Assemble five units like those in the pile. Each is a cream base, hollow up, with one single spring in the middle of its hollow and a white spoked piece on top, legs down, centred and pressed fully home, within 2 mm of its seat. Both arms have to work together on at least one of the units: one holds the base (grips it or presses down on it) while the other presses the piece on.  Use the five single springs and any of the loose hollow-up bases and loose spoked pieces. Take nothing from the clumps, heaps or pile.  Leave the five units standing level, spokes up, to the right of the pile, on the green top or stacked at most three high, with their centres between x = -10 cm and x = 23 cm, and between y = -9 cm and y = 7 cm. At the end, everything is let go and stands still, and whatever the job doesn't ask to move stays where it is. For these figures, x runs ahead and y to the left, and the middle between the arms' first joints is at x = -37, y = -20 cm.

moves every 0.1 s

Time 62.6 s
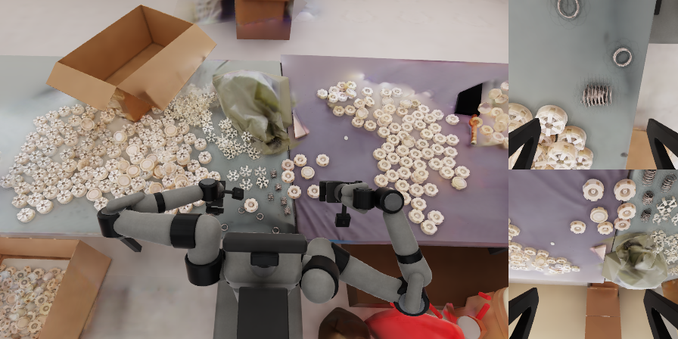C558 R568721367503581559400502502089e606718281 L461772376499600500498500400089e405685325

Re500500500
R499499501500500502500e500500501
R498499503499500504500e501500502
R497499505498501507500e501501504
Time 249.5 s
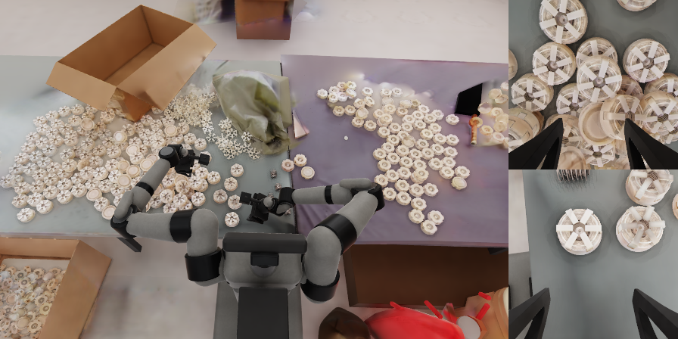C558 R493787374444582510519500598070e583694345 L427777419509600500493500400051e405704331

R503495497
R502496497
R502495497
R503495497
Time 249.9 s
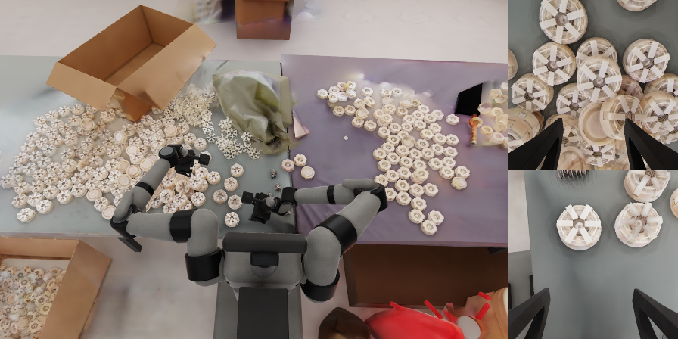C558 R495786374444582510518500598070e584692344 L427777419509600500493500400051e405704331

R504496498
R504496497
R501496498
R499497497
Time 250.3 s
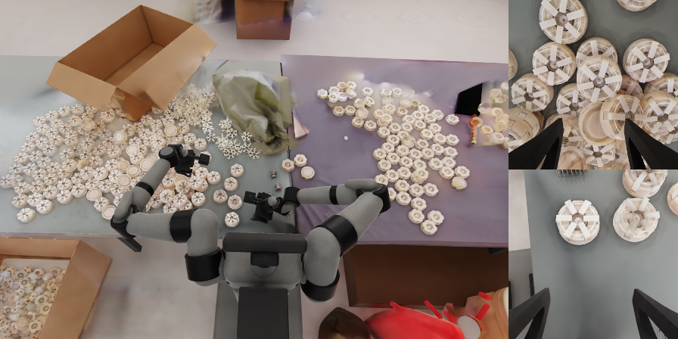C558 R497786374444582511519500598070e585691343 L427777419509600500493500400051e405704331

R497498497
R497498497
R497498497
R497498497
R498498498
R499499499
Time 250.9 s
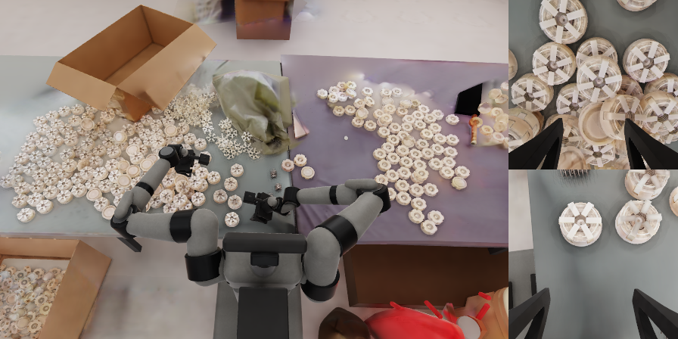C558 R496785373444582510518500598070e585691343 L427777419509600500493500400051e405704331

hold
hold
hold
hold
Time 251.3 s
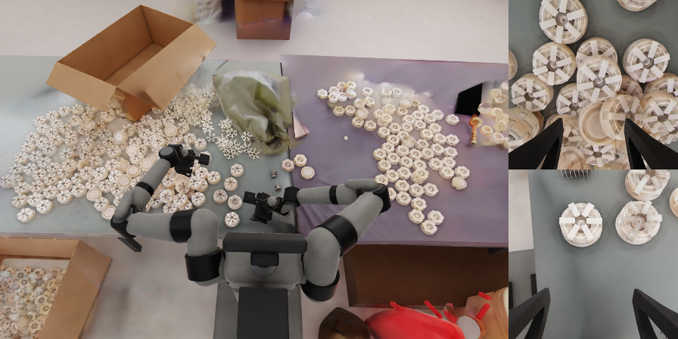C558 R496785373444582510518500598070e585691343 L427777419509600500493500400051e405704331

hold
hold
hold
hold
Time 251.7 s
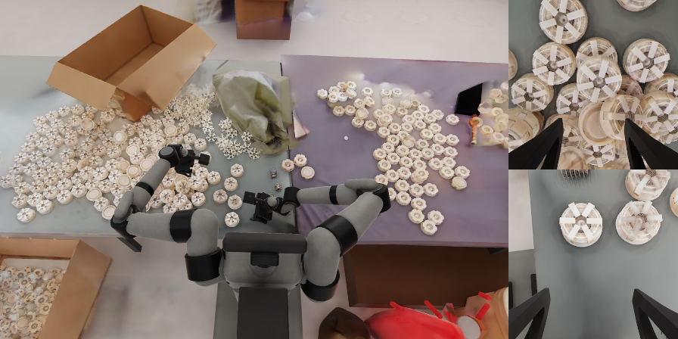C558 R496785373444582510518501598070e585691343 L427777419509600500493500400051e405704331

hold
hold
hold
hold
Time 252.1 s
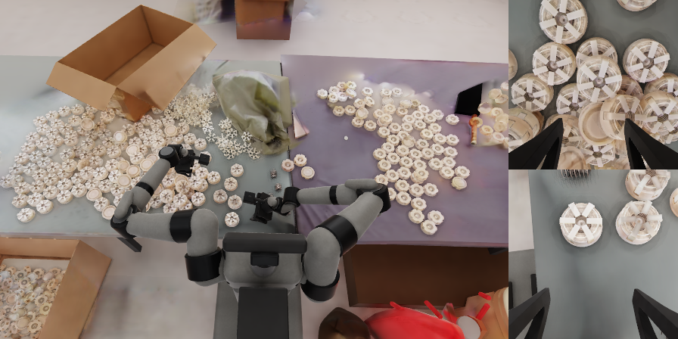C558 R496785373444582510518501598070e585691343 L427777419509600500493500400051e405704331

done
